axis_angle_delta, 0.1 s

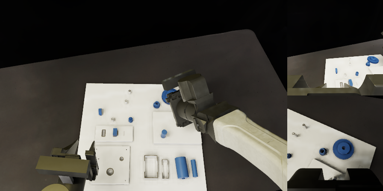R 391 -173 40, 57 12 -81, 19 -98 -1, 10. L 338 107 138, 93 -31 -19, -32 -95 -3, 40. Camera 141 20 744, 44 -14 -89, -25 -97 3

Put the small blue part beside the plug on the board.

right position: 0.2 0.0 2.3; rotation: -0.94 -0.33 0.04 0.4; gripper: 0.0
left position: -1.8 2.5 -0.6; rotation: 0.37 0.54 -0.76 19.0; gripper: 5.0
